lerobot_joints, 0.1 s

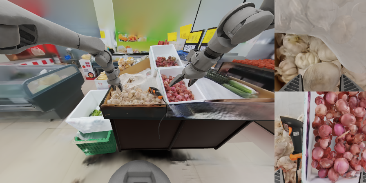R joints 123 -63 -156 -122 165 -42 -54, 505 -264 233, 51 2 -86, 3 -100 0, 119. L joints -78 33 138 -81 -144 47 23, 670 200 95, 42 -5 -91, -25 -97 -6, 60. Base. Camera 46 24 474, 84 0 -54, 0 -100 0
{"right_j1.pos": 122.9, "right_j2.pos": -62.6, "right_j3.pos": -156.2, "right_j4.pos": -121.5, "right_j5.pos": 164.8, "right_j6.pos": -42.2, "right_j7.pos": -53.6, "right_grip.pos": 99, "left_j1.pos": -78.1, "left_j2.pos": 32.6, "left_j3.pos": 138.4, "left_j4.pos": -81.1, "left_j5.pos": -144.2, "left_j6.pos": 47.0, "left_j7.pos": 22.7, "left_grip.pos": 50, "forward.pos": 0.0, "left.pos": 0.0, "turn_left.pos": 0.0}

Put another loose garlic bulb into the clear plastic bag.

{"right_j1.pos": 122.9, "right_j2.pos": -62.6, "right_j3.pos": -156.2, "right_j4.pos": -121.5, "right_j5.pos": 164.8, "right_j6.pos": -42.2, "right_j7.pos": -53.6, "right_grip.pos": 99, "left_j1.pos": -80.3, "left_j2.pos": 34.7, "left_j3.pos": 138.8, "left_j4.pos": -85.2, "left_j5.pos": -145.9, "left_j6.pos": 44.8, "left_j7.pos": 25.6, "left_grip.pos": 46, "forward.pos": -0.1, "left.pos": 0.1, "turn_left.pos": 0.0}
